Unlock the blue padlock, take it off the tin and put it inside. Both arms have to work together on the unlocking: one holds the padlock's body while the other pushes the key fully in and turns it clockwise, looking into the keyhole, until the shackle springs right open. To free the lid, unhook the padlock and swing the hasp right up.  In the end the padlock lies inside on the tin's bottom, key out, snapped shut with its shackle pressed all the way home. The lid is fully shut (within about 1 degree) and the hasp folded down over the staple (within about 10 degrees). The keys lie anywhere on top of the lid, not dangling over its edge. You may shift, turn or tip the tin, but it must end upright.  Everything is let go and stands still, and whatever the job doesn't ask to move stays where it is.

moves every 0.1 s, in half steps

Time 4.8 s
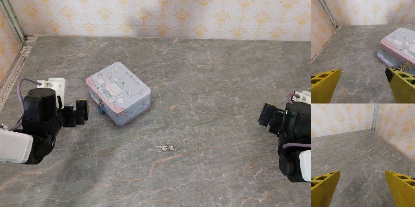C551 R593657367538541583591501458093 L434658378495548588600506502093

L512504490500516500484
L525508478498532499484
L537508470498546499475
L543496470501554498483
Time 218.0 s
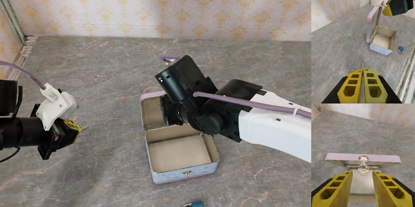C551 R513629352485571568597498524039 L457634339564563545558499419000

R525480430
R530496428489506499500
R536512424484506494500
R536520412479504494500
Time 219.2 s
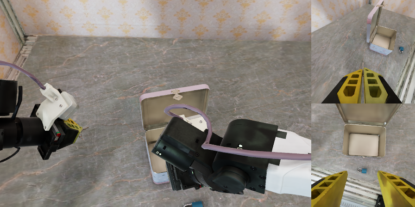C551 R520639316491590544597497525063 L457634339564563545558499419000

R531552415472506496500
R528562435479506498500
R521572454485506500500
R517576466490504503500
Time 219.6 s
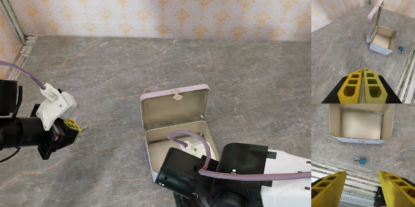C551 R525651306497594534597494524065 L457634339564563545558499419000

R502548479496504507500
R490536488500502513500
R487534491500502513500
R493540492498502509500
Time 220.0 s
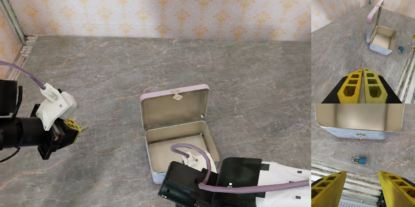C551 R525658305496594533597495524065 L457634339564563545558499419000

R495536491498502507500
R493532492498502507500
R495530491
R497528490
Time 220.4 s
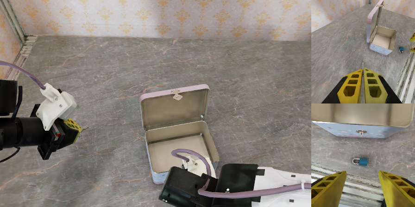C551 R524662305495594534597497523065 L457634339564563545558499419000

R499526490
R499528490
R501526489
R501520489
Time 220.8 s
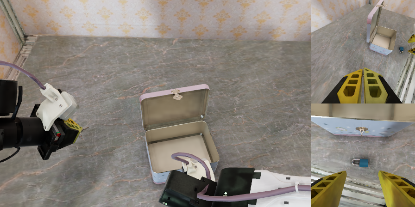C551 R524664305495594534597497523065 L457634339564563545558499419000

R501514489
R499510490
R501510489
R503510489
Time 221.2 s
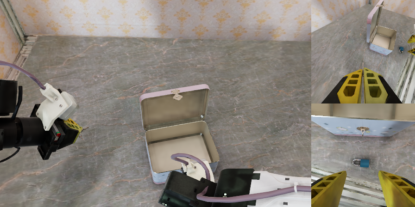C551 R524665305494594534597498523065 L457634339564563545558499419000

R503510491
R504508493
R503504495
hold
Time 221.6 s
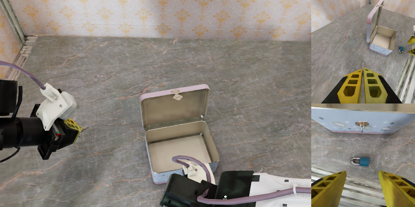C551 R524666304494594533597498523065 L457634339564563545558499419000

hold
hold
hold
R496508507502502501494
R491516513502506501494
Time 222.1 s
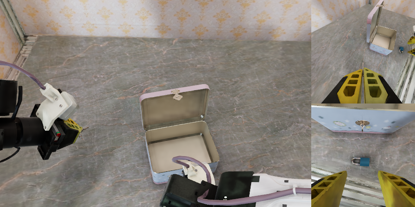C551 R524666304493594532597499522062 L457634339564563545558499419000

R489520518502508501500
R489522520500510500500
R491518519502508499500
R493512519502508501500
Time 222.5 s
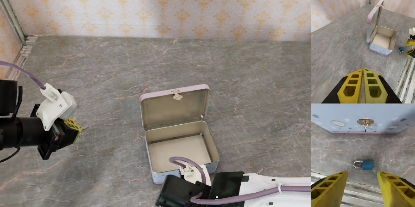C551 R522670305494594532598499520060 L457634339564563545558499419000

R494512516502506501500
R498514515502506499500
R502520514501506498500
R503518511501506498500
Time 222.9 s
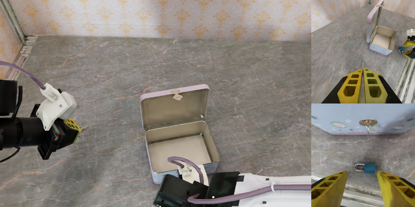C551 R521671306493594533598500519060 L457634339564563545558499419000

R503512511
R503506511
R505504511
R507504510
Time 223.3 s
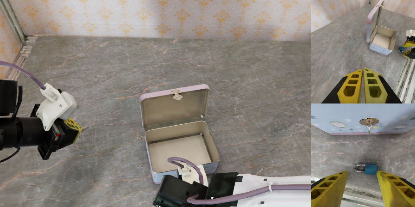C551 R521672306493594533598501518060 L457634339564563545558499419000

R507504508
R506504506
R504502505
R504500505
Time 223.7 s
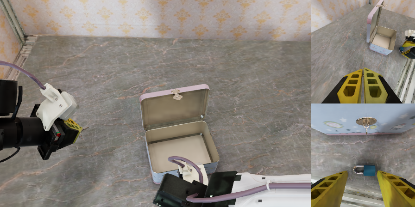C551 R521672306494594533599500517060 L457634339564563545558499419000

R501500504
hold
hold
hold
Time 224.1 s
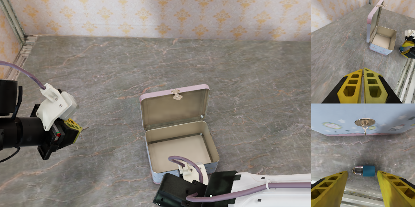C551 R522673307495594533599500517060 L457634339564563545558499419000

hold
R500504500
R500508500
R500512500
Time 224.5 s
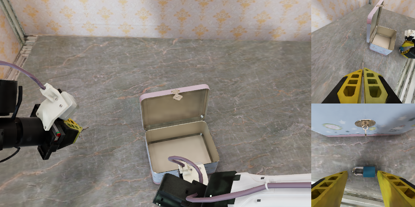C551 R522673307495594534599500517060 L457634339564563545558499419000

R502516499
R500516500
R500516500
R500510500
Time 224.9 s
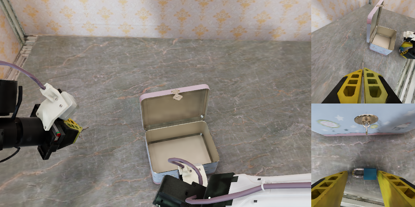C551 R521674307494594534599500517060 L457634339564563545558499419000

R500500500
R500500500500500500500
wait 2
R502500499500500500495
R502498499500500500495
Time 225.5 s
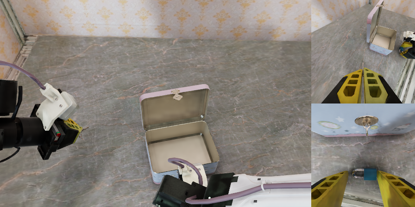C551 R521674307494594535599500517056 L457634339564563545558499419000

R502498499500500500491
R502500499500500500491
R502498499500500500491
R502498499500500500491
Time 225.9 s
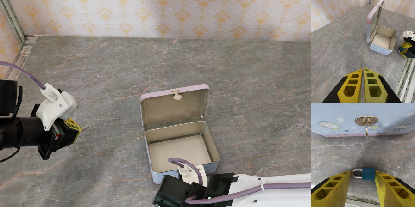C551 R521674307494594535599500517047 L457634339564563545558499419000

R502500499500500500491
R502498499500500500495
R502500499491500498495
R502500499482500497495
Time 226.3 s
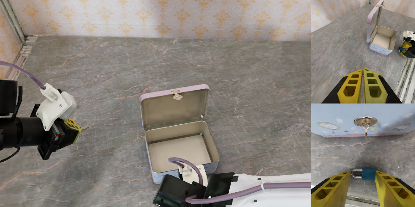C551 R521674308494594534599500515047 L457634339564563545558499419000

R499500498474500495508
R495500491467496493500
R493500485467492493500
R495500483469490495500
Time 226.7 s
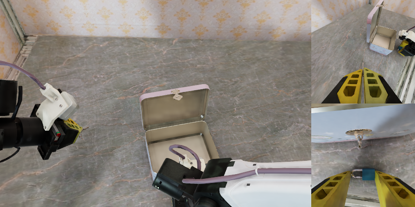C551 R522674310497597525599500512047 L457634339564563545558499419000

R494502481474490495500
R494504481480490496500
R494504481484490496500
R494506481485490498500
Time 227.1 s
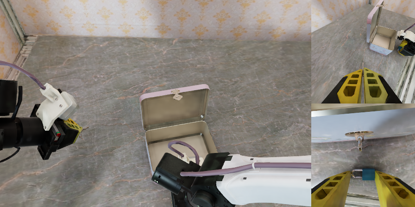C551 R522674310497598521599500512047 L457634339564563545558499419000

R495508483485490498500
R497510482487492498500
R497510482487492498500
R497512482487492498500
R497514482487492498500
R497516482487492498500
R497514482487492498500
R497514482487492498500
R497514482487492498500
R497514482487492498500
R497514482487492498500
R497514482487492498500
R497514482487492498500
R497514482487492498500
R497516482487492498500
R497516482487492498500
R497516482487492498500
R497516482487492498500
R497516482487492498500
R497516482487492498500
R497516482487492498500
R497516482487492498500
R497516482487492498500
R497516482487492498500
R497516482487492498500
R497516482487492498500
R497516482487492498500
R497516482487492498500
R497516482487492498500
R497516482487492498500
R497516482487492498500
R497516482487492498500
R497516482487492498500
R497516482487492498500
R497516482487492498500
R497516482487492498500
R497516482487492498500
R497516482487492498500
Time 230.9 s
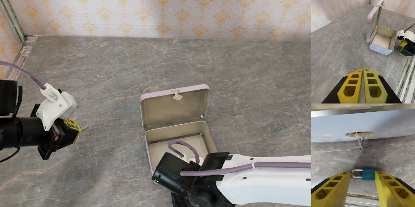C551 R522674310497598521599500513047 L457634339564563545558499419000

R497516482487492498514
R497516482487492498500
R497516484489492497495
R504516484488492495495
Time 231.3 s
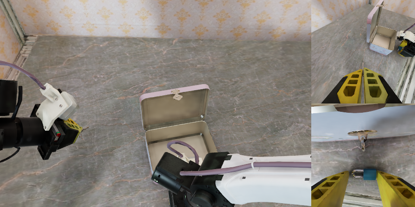C551 R521675310497598520599500513053 L457634339564563545558499419000

R501516483488494495495
R497514484489494497495
R497514484489494497495
R497514484489494497500
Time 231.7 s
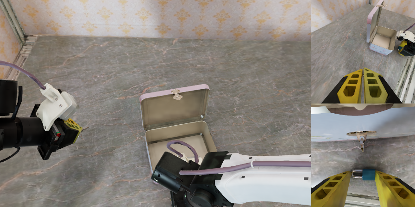C551 R521675310497598520599500514048 L457634339564563545558499419000

R497514484489494499500
R497514484489494497500
R497514484489494497500
R497514484489494497500
R497514484489494499500
R497514484489494499500
R499514484489494497500
R497514484489494497500
R497514484489494497500
R497514484489494499500
R497514484489494499500
R497514484489494497500
R497514484489494497500
R497514484489494499500
R497514484489494499500
R497514484489494499500
R497514484489494497500
R497514484489494499500
R497514484489494499500
R497514484489494497500
R497514484489494499500
R497514484489494499500
R497514484489494499500
R497514484491494498495
R498514486491496498495
R498510488493496498495
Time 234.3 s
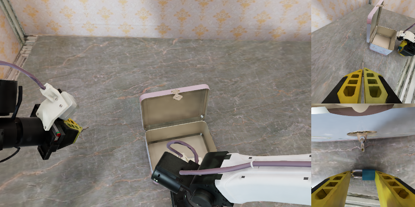C551 R521675310497598520599500514047 L457634339564563545558499419000

R500506492494498500506
R501504496496498499500
R501500498498500501500
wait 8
R503494489496500501508
R504488480494500500500
R507486467485498498500
R509486455479498498500
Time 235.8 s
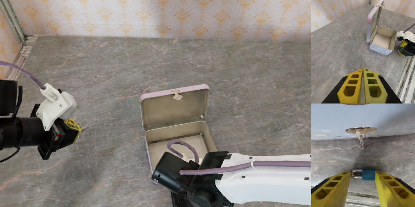C551 R522675308498598517599500514047 L457634339564563545558499419000

R509484455478498496500
R508486458478498496500
R505486461480498498500
R503486461480498498500
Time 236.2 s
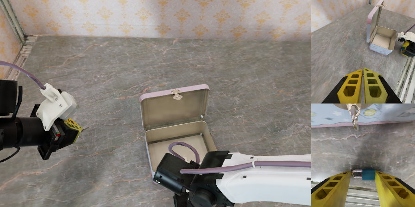C551 R523675305499599510599499514047 L457634339564563545558499419000

R501486462480498498500
R500486466480498498500
R500490471485498498500
R496494474487498498500
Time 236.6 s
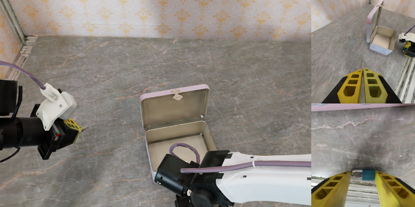C551 R524675302500600504599500515047 L457634339564563545558499419000

R494494481489498499500
R495494485491498498500
R495494485491498498500
R495494485493498498500
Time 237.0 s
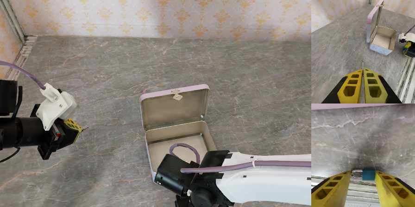C551 R524675301500600503599500515047 L457634339564563545558499419000

R495494485493498498500
R495494485493498498500
R497494489493498498500
R496494493
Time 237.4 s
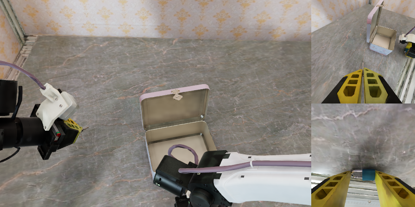C551 R524675299501600499599499516047 L457634339564563545558499419000

R496494499
R497496503
R497498505
R499498502
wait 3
R499502502
R499508502
R499510502
R499514502
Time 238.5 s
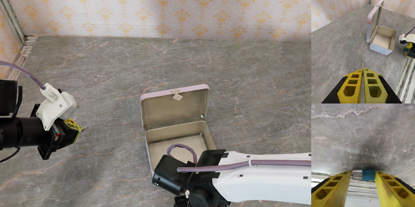C551 R524674299501600498599499516047 L457634339564563545558499419000

R499514502
R499514502
R497514503
R497516503
R499516502
R499518502
R499520502
R499520502
R499522502
R499524502
R499526502
R501528502
R501528502
R501526502
R501526502
R501526502
R501526502
R501526502
R501526502
R501526502
R501528502
R501530502
R501532502
R501534502
R501534502
R501536502
R501538502
R501540502
R501542502
R501542502
R501544502
R501546502
R501548502
R501550502
R501550502
R501552502
R501554502
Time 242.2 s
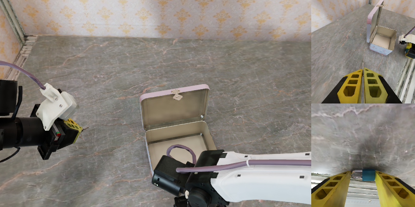C551 R524675299502600498599499516047 L457634339564563545558499419000

R501554502
R501554502
R501554502
R499556502
R499556502
R497558503504500505500
R497558503504500505500
R495558504504500505500
R495558506504500505500
R495558504504500505500
R495556504504500505500
R495558504504500505500
R495558504504500505500
R495556506504500505500
R495558504504500505500
R495538504504500505500
R495516504504500505500
R496502507506500505500
R500492506507500502500
R497490518516500506500
R495488526523500506500
R495486533528500508500
R495488537530502508500
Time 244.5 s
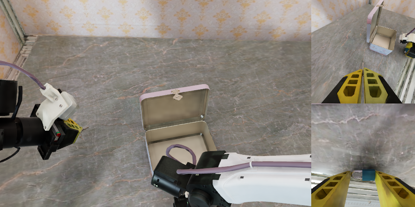C551 R523673301501600503599499517047 L457634339564563545558499419000

R497492530523502508500
R498500528523502506500
R500504527523502506500
R499506530525502507500
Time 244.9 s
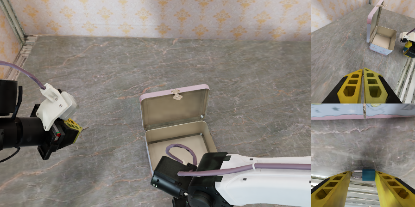C551 R523673303500599510599498516047 L457634339564563545558499419000

R498504528523502508500
R497500524521502508500
R498498520517502507500
R499498517514500506500
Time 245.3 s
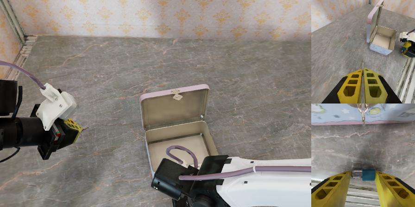C551 R523674304499599514599498516047 L457634339564563545558499419000

R500498515512502507500
R500498515512502505500
R500498513509500503500
R497498509507500504500
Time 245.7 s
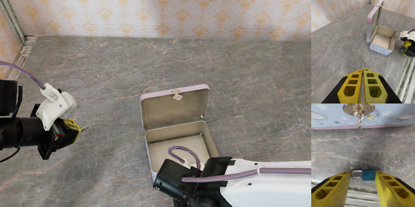C551 R523674306498598518599499516047 L457634339564563545558499419000

R499500504
hold
hold
hold
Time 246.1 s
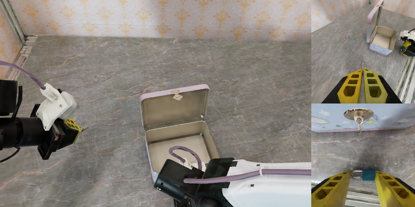C551 R523674306497598520599500516047 L457634339564563545558499419000

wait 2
R499504498
R499508498
R499510498
R502514499
R502514499
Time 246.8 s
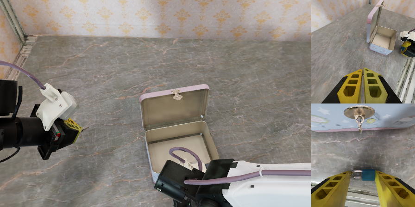C551 R523674306496598521599500516047 L457634339564563545558499419000

R502516499
R502514499
R502512499
R500500500500500500500
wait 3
R500500500500500500490
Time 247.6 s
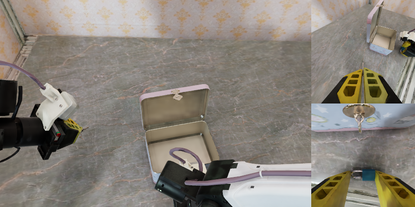C551 R523675306496598521599501516047 L457634339564563545558499419000

hold
hold
hold
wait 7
R500500500500500500514
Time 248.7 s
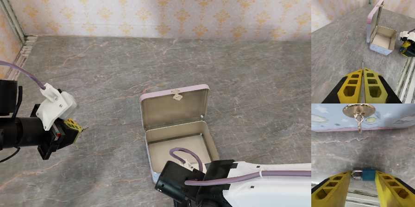C551 R523675306496598521599501516048 L457634339564563545558499419000

R500500500500500500505
hold
hold
hold
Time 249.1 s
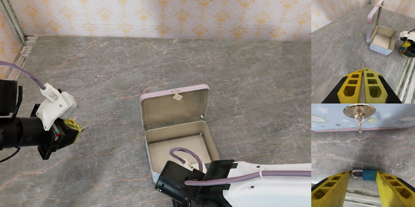C551 R523675306496598521599501516052 L457634339564563545558499419000

hold
hold
R502500499500500500505
R500500500500500500505
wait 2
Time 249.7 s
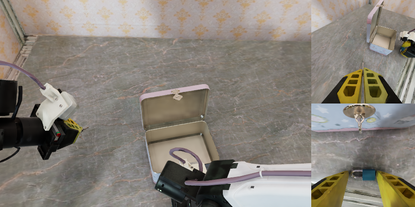C551 R523675306496598521599501516056 L457634339564563545558499419000

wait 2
R500498500
R500496500499498498500
R502480499497492497500
R500464500496484495500
R498452501493474490500
R498446501490466486500
R503460497487458483500
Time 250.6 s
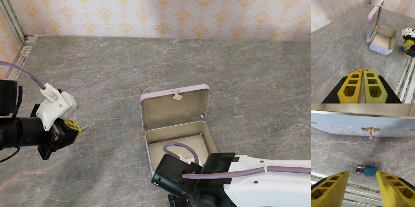C551 R521669307496598521596498526056 L457634339564563545558499419000

R512476490483452478500
R515488489480448475500
R513494488478448475500
R512500490475448474495
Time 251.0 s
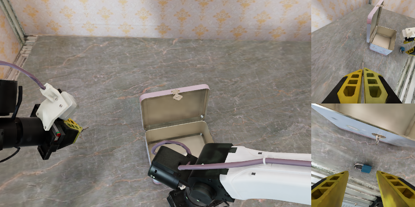C551 R522666307501599517588491547055 L457634339564563545558499419000

R513502488475446474495
R511500488475446474495
R511500488476446476500
R511500488476448476500
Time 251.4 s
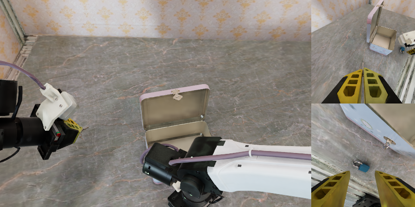C551 R522666307508599512572486568050 L457634339564563545558499419000

R513500488475448474500
R514498490475448474500
R514498490475448474500
R514498490475448474494
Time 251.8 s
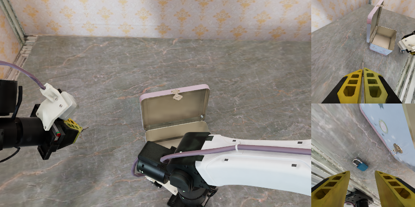C551 R522666307514599508553485584048 L457634339564563545558499419000

R515498489475448472494
R516498491477446472495
R518496490477446472500
R520498492478446469500
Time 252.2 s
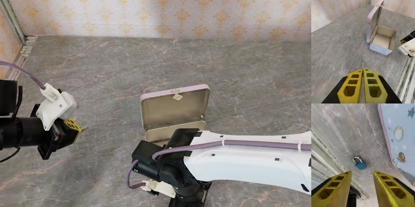C551 R523666307521598506531488594042 L457634339564563545558499419000

R518498490478446469500
R518508490478446469500
R518514490479450471500
R518514490482460474500
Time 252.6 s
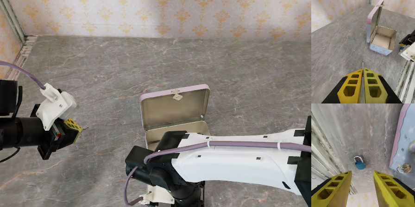C551 R523667307529595506507491599042 L457634339564563545558499419000

R516514491485466477500
R515512493485470479500
R513516494485472479500
R513520494485472477500
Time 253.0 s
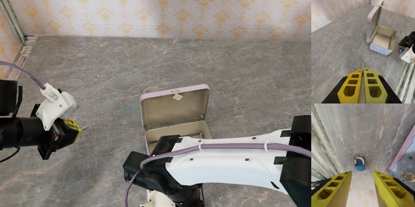C551 R524669307534594508494494600042 L457634339564563545558499419000

R510516493486476481500
R508510493489484485500
R506504494490490488500
R506502494491492490500
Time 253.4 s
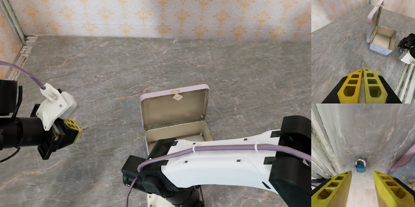C551 R524671307536593508487496599042 L457634339564563545558499419000

R506502494491494490500
R506502494491494490500
R506502494493496490500
R508500493493498492500
